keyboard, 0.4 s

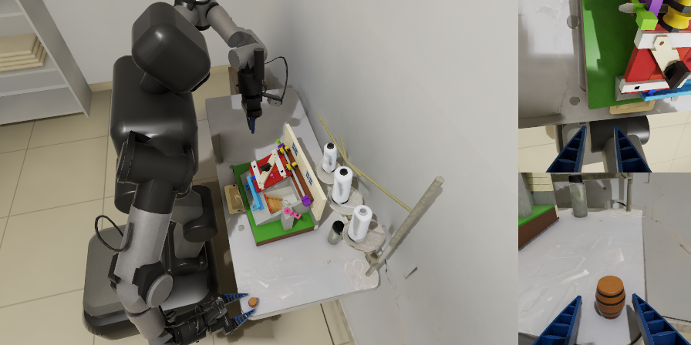R -39 1061 255, 88 24 42, 43 0 -90, 49. L -31 857 843, 4 97 -24, 28 -24 -93, 25. Camera 1085, 0 80 59, 100 0 0

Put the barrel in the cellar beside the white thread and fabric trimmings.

R> d5 f1 w3
